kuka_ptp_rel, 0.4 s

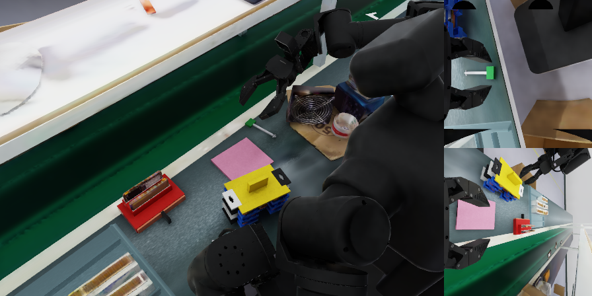R joints -56 -67 69 -111 -50 15 48, 422 -73 153, 1 83 -55, 100 -1 0, 75. L joints 47 43 30 -154 -57 -77 -78, 144 273 37, 30 -8 -95, 27 96 1, 54. Camera -56 497 862, 47 -44 -77, -69 -73 0

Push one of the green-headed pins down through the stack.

R: GRIP(74.6)
L: PTP_REL {A1 1.49, A2 0.20, A3 -1.15, A4 -0.05, A5 -9.07, A6 0.92, A7 7.70}
L: GRIP(21.2)
